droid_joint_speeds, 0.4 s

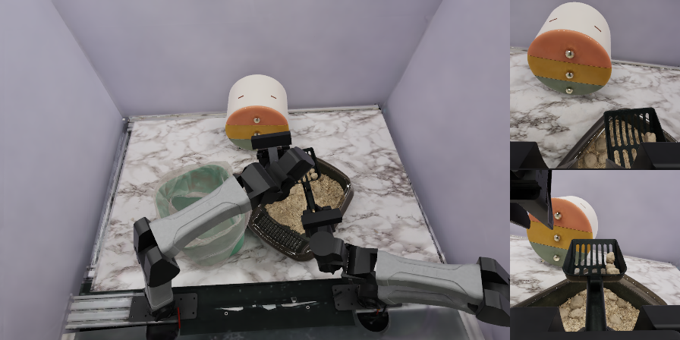R joints 70 49 25 3 65 9, 219 -148 172, 99 6 -15, 9 -98 16, 20. L joints -61 106 111 -51 -44 -47, 307 -51 255, 84 -9 -53, -1 -99 15, 30. Camera -115 25 925, 54 -1 -84, -5 -100 -1

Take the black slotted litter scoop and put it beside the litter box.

[0.09, -0.32, 0.37, -0.61, -0.34, -0.02, 1.00, 0.14, -0.34, -0.14, -0.08, 0.04, 0.38, 0.60]
